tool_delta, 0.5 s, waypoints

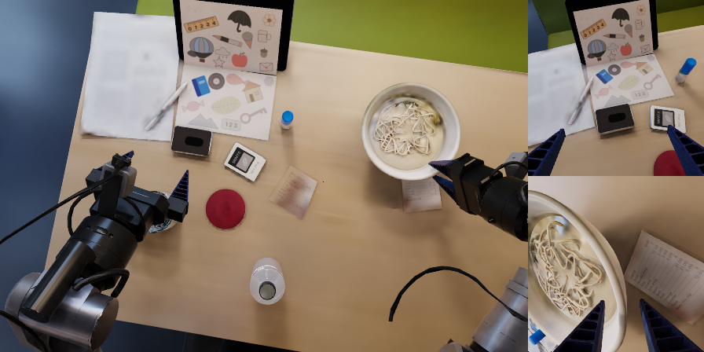R 353 811 62, -25 87 43, 43 50 -75, 35. L -193 687 64, 27 60 75, 94 0 -33, 103. Camera 904, -1 100 6, 100 1 0

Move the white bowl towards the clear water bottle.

R499499506500500499465
